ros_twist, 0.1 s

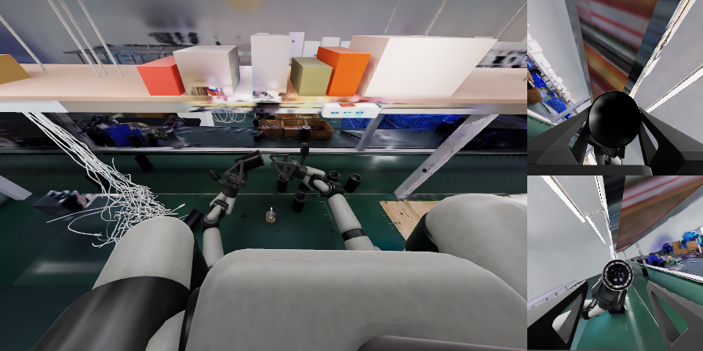R 505 25 314, 13 92 37, 93 2 -37, 89. L 499 140 300, 61 -40 68, -70 13 70, 60. Base. Camera 63 58 673, 71 0 -71, 1 -100 1

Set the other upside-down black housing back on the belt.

right_twist: {linear: {x: -0.009, y: 0.025, z: 0.002}, angular: {x: 0.01, y: -0.02, z: 0.05}}
right_gripper: {position: 0.090}
left_twist: {linear: {x: -0.001, y: -0.003, z: 0.003}, angular: {x: 0.00, y: 0.00, z: 0.00}}
left_gripper: {position: 0.019}
cmd_vel: {linear: {x: 0.000, y: 0.000}, angular: {z: 0.00}}
